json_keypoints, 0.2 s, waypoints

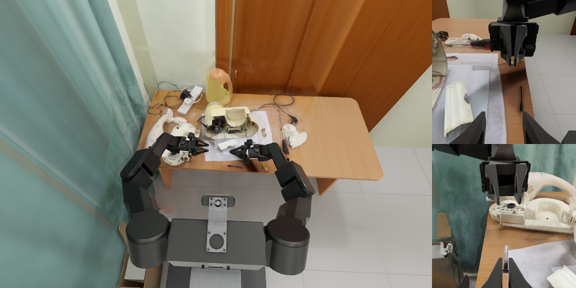R 510 -57 118, 4 100 -7, 100 -4 -2, 5. L 522 77 130, 2 -98 -17, -100 -3 1, 31. Camera -139 -5 1194, 54 3 -84, 4 -100 0
{"right": {"points": [505.5, -176.3, 126.1, 497.5, -56.2, 118.1, 522.3, -57.1, 117.5]}, "left": {"points": [518.7, 194.7, 151.3, 496.2, 75.9, 130.8, 547.1, 77.2, 130.0]}}

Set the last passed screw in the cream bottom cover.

{"right": {"points": [518.3, -144.3, 132.1, 507.1, -24.4, 131.6, 527.1, -24.2, 131.6]}, "left": {"points": [519.7, 180.6, 144.8, 495.7, 60.9, 132.3, 547.3, 61.7, 131.8]}}
